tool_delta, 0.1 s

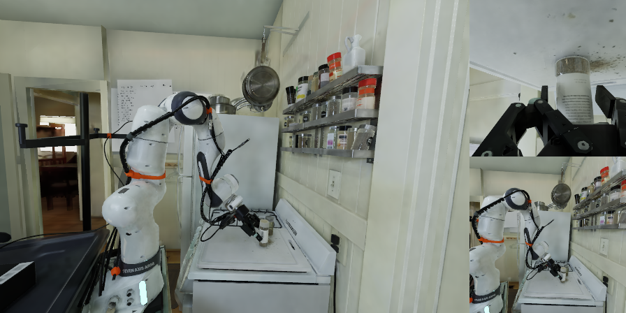R 151 419 692, 72 59 -38, 46 1 89, 60. Camera 506, 0 8 100, 100 -5 0

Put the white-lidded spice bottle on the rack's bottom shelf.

R501504506499498502496
